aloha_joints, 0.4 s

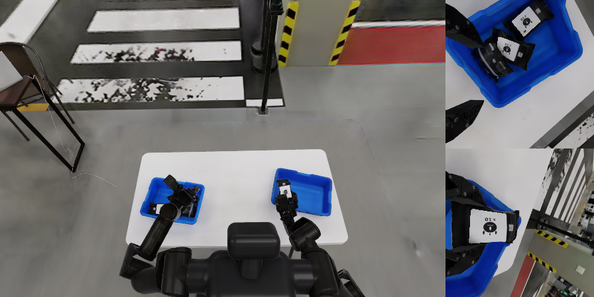R joints 10 -31 16 -128 -21 48 -31, 470 -242 127, 86 -13 -48, 7 -93 37, 64. L joints -9 40 -11 -121 121 15 89, 438 270 154, 38 6 -93, 70 -67 24, 92. Camera -151 48 1451, 57 3 -82, 2 -100 -3
[-0.149, 0.707, -0.199, -2.104, 2.108, 0.269, 1.560, 0.88, 0.167, -0.543, 0.287, -2.236, -0.369, 0.829, -0.546, 0.62]

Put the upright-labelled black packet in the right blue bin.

[-0.721, 0.846, -0.689, -1.493, 2.371, 0.561, 1.570, 0.89, 0.080, -0.393, -0.030, -2.118, -0.534, 1.033, -0.630, 0.29]
